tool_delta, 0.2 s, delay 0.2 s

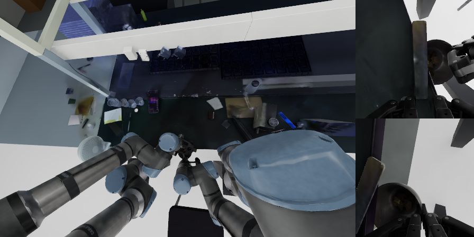R -83 827 -54, -3 96 27, 16 27 -95, 5. L -117 767 34, 0 100 0, -36 0 -93, 23. Camera 782, -16 95 26, 99 17 0

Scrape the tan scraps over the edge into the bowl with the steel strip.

R494502507502499500495 L499512500500500476499
